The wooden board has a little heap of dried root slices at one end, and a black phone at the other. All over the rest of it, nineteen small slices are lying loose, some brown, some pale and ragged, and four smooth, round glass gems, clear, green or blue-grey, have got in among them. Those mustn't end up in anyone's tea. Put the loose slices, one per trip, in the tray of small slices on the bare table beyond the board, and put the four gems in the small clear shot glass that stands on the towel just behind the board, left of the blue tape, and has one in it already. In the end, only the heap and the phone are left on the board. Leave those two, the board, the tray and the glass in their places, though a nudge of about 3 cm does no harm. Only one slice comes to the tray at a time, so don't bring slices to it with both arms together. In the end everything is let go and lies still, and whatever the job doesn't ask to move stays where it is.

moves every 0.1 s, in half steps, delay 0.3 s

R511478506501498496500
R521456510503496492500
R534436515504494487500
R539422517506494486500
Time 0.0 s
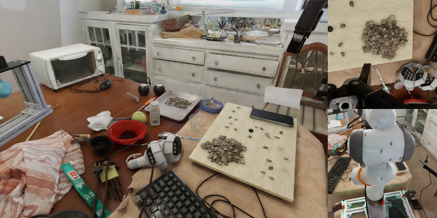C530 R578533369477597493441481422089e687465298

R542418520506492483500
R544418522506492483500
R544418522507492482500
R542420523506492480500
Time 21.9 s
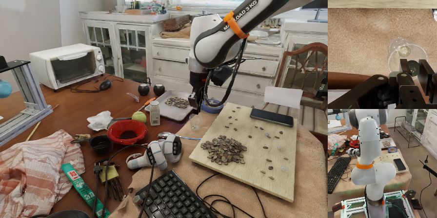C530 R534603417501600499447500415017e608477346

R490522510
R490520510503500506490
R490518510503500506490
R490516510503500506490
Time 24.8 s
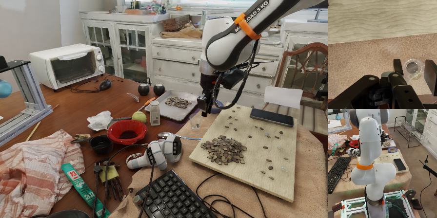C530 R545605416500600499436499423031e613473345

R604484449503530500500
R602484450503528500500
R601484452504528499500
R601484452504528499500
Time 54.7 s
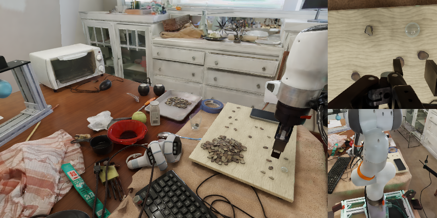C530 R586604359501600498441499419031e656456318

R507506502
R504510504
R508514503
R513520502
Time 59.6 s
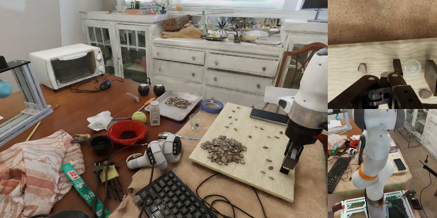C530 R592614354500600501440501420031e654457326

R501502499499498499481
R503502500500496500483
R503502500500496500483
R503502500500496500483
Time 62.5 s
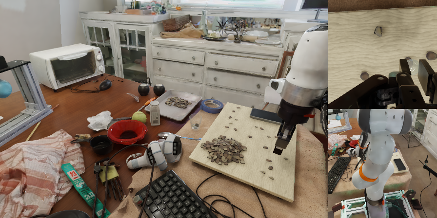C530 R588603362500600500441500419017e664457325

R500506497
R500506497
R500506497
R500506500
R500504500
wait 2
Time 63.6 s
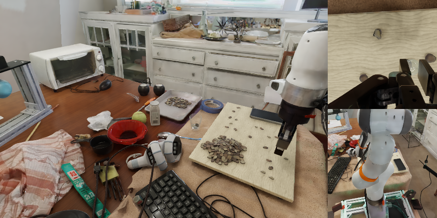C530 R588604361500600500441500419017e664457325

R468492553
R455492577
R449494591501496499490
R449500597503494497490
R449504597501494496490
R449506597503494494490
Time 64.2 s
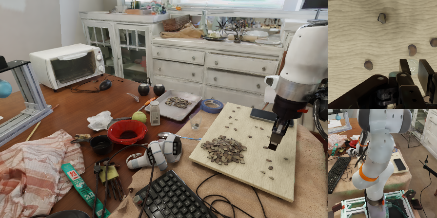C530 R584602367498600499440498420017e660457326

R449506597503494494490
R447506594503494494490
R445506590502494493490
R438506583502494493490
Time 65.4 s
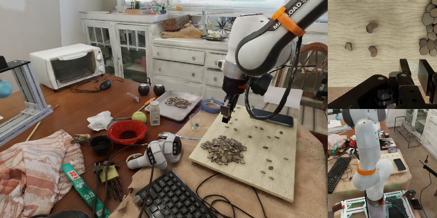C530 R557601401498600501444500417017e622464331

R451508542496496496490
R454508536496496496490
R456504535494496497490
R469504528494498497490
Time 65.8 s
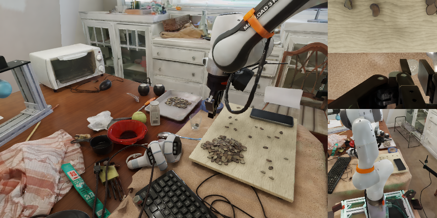C530 R546601408498600502445501416017e612469332

R473504524494498497490
R477506520494498497490
R479504518494498497490
R481504515
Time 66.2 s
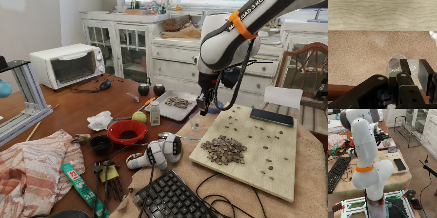C530 R540601413499600502446501416017e606473334

R484504515
R486504514
R487504513
R487504513
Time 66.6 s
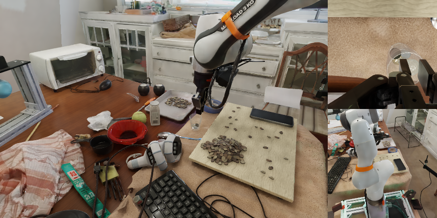C530 R536601415499600502446501416017e604476335

R491504508
R497504506
R501504501
R503504500
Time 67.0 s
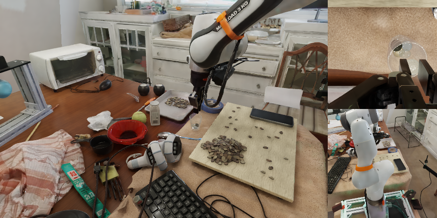C530 R534601417499600502446502416017e602477336

R503502500
hold
hold
hold
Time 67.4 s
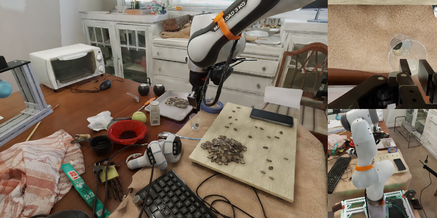C530 R533602417500600501446501416017e601478337

hold
hold
hold
R503512500
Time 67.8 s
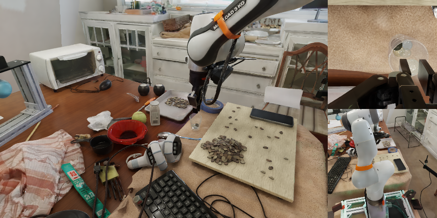C530 R533602418500600499447500415017e602479338

R503520500
R503526500
R500528500
R499524504
R496522507
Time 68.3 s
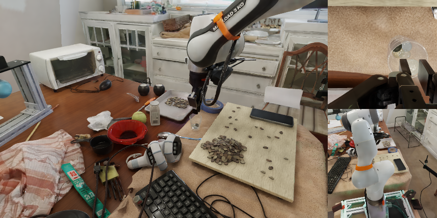C530 R534603417501600499447500415017e601479338

R494520508
R493518510504498504490
R493514510504498504490
R493510510504500504490
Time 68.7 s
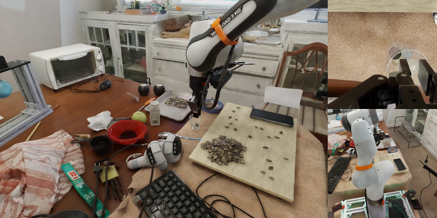C530 R534606416502600498447499415017e600480339

R493506510504500504514
R493504510506500506500
R493504510506500506500
R494504508506500503496
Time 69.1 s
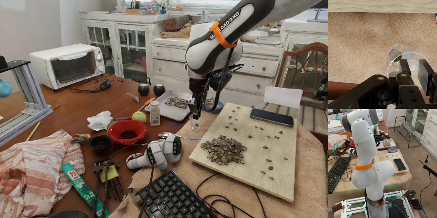C530 R534608416502600498447499415017e599481339

R499504504504500501489
R501504501501500501491
hold
hold
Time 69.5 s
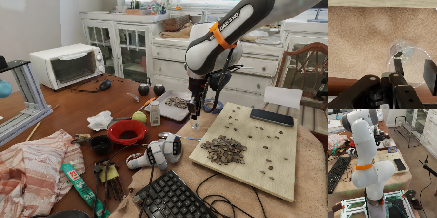C530 R533609417501600499447500415025e599482340

hold
hold
R500496497
R500496497
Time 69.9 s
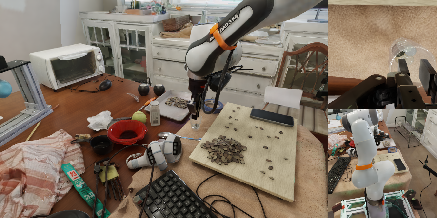C530 R533609418500600500447500415020e599482340

R501496499
R501496499
R501496499
R518476502500502500500
R537458506500504500500
R563456514
R586460517500506500500
R602472515500506497507
R607484515500506497507
R606490514503504497505
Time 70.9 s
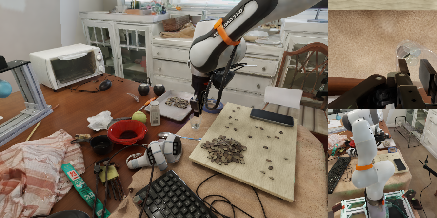C530 R537606419499600500446499416020e602479340

R603492514503504497500
R602494515
R600494517501504499500
R590508515
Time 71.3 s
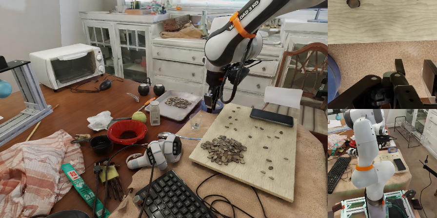C530 R551604423499600499443499418027e608474340

R578518514501504499500
R559524509
R537528506
R518528504
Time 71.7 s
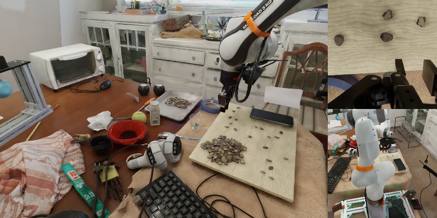C530 R565605425499600499441499420027e613471341

R508528506
R504528507
R504528510
R504528513
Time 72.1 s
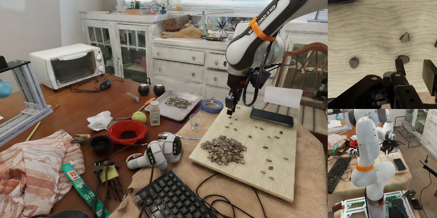C530 R572609425499600499440499420027e614471342

R503526514
R503526514
R501522513
R500518511
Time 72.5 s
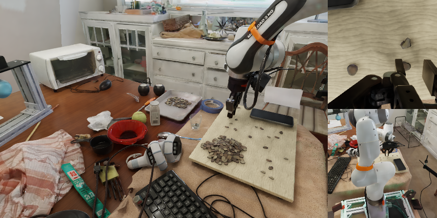C530 R573612425499600499440499420027e613472343

R498512513
R498508513
R498506513
R498506513
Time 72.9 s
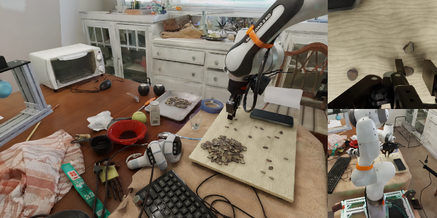C530 R573614425499600499440499420027e612473344

R498506513
R497506511
R497504508
R497502506
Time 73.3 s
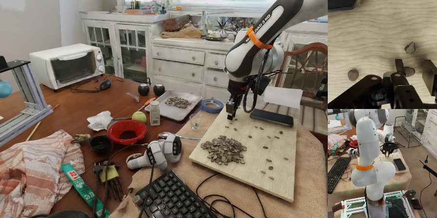C530 R573615425499600499440499420027e612473344

hold
hold
hold
hold
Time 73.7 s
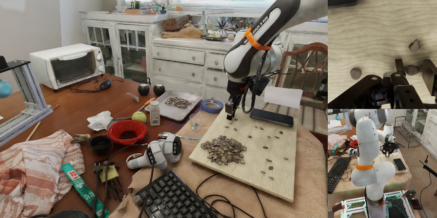C530 R573615427500600500440500420027e611474345

hold
R500500497500500500473
R500500497500500500473
R501500499500500500476
R501500499500500500486
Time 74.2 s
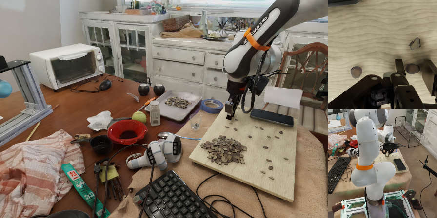C530 R573615427500600500440500420025e611474345

R501500499500500500487
R501500499500500500487
R491474503501500501487
R483448508
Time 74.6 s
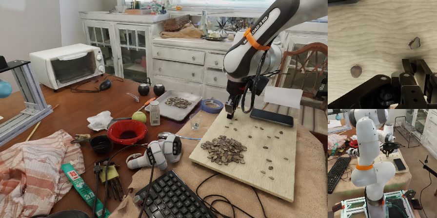C530 R573615427500600500440500420013e611474345

R464430518504500504490
R452418525504500504490
R439430526503502503490
R430446529503502503490
R426466533
R422484537503504500490
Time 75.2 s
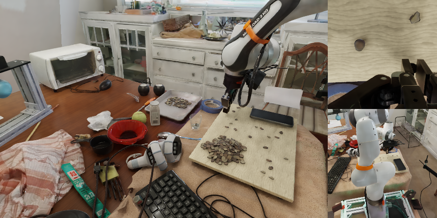C530 R567609431496600503441500419013e612474344

R417498544504504499490
R416506548504506499490
R415510550
R414510553501506501490
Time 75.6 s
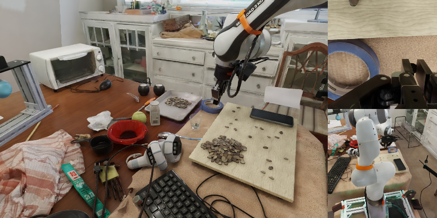C530 R556602436493600506442501419013e610475345

R413510554
R413514554501504501490
R414524553501504501490
R417536550503504503490
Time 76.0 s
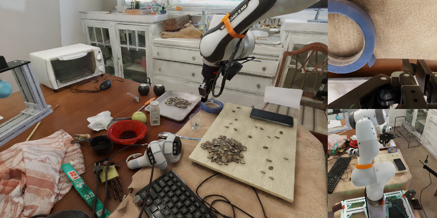C530 R544603443491599509441503419013e604481348

R426552544503506503490
R436558537501506501490
R450552532
R459546526
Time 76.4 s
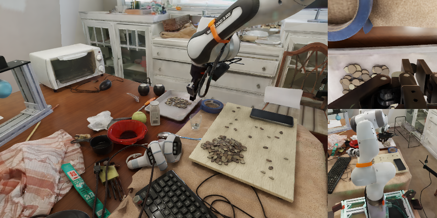C530 R533605449489599512442503419013e599490352

R466538522
R472532517
R476526512
R479522510
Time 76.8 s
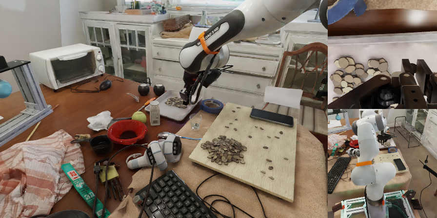C530 R526613453489599513441504419013e594498356

R482518507
R484516507
R486516505
R487514504
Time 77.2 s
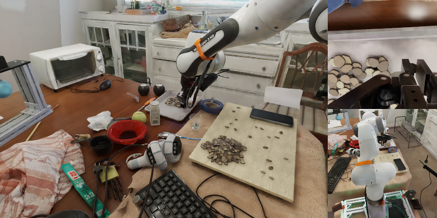C530 R524618455489598513441504419013e593503358

R490510501
R489508500
R490504498499504501514
R490502498499504501514
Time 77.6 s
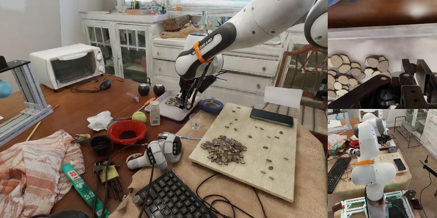C530 R523620456489598513441504419013e592506359

R493500498499504501514
R494500500500504500507
R494500500
R494500500
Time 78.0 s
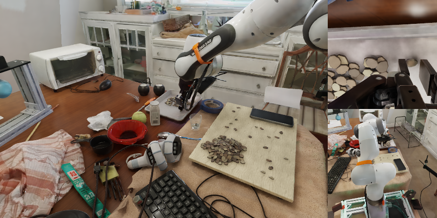C530 R523621456488598513441504419023e592506359

R494500500
R497500500
hold
hold
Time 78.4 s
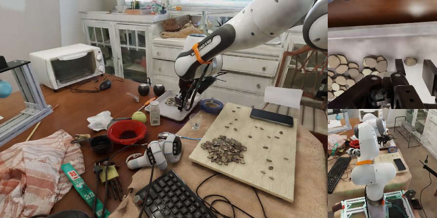C530 R522621456488598513440503420027e592507359

hold
hold
R516474496497500497500
R528446492
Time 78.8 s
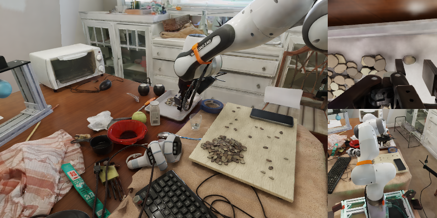C530 R522621456488598513440503420027e592507359

R545424486494500494500
R561408477492500494500
R580410464490500493500
R592418454489500494500
R605440445487498493500
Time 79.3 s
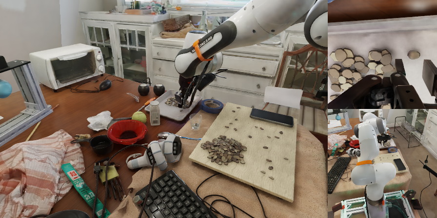C530 R523616458489598514440504420027e593504359

R612458441487498493500
R617474436487496493500
R620484436489494494500
R617488436489494494500
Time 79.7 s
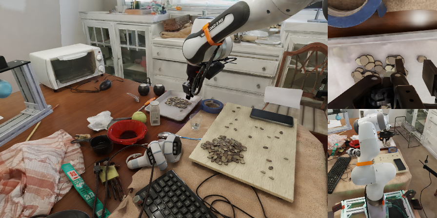C530 R533606457492599511438504422027e598495357

R615488438490494496500
R614486442492494497500
R612484443493494498500
R611484445494494500500
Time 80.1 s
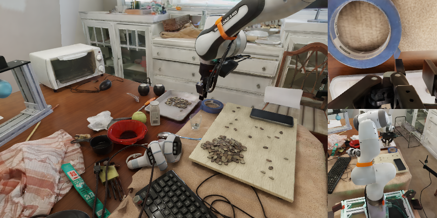C530 R548605452496600506438503422027e603487355

R610484446496494499500
R604496449496494499500
R595504452496494501500
R571506458496494501500
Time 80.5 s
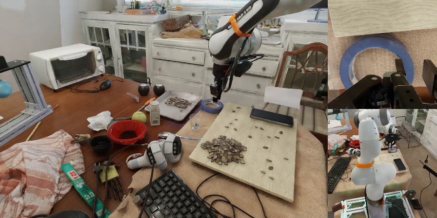C530 R563605447500600502438502422027e609480353

R553518465497494503500
R536522474500494503500
R526526478501494504500
R517526480501494504500
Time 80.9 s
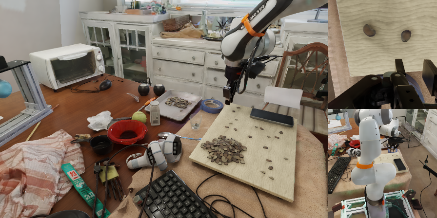C530 R575607443502600499438501422027e613477351

R513524485501496504500
R511522489503496506500
R510520490501496507500
R509516492500496506500
